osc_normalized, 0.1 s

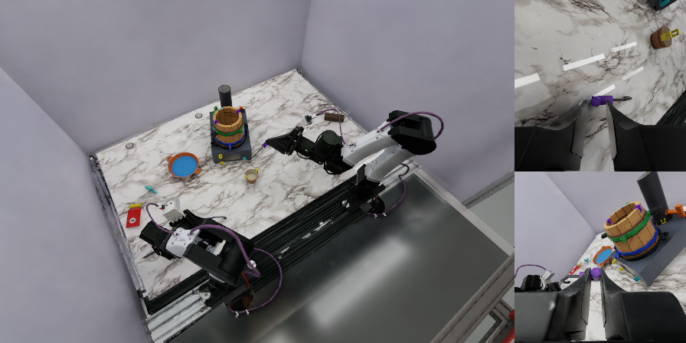R 288 -50 219, 86 48 19, 49 -65 -58, 13. L 228 295 35, 62 -60 -51, -30 -78 55, 27. Camera -183 311 940, 45 -29 -85, -54 -84 0

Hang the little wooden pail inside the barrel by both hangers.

[0.000, 0.000, 0.000, 0.000, 0.000, 0.000, 0.99, 0.007, -0.003, -0.004, 0.000, 0.000, 0.000, 0.33]
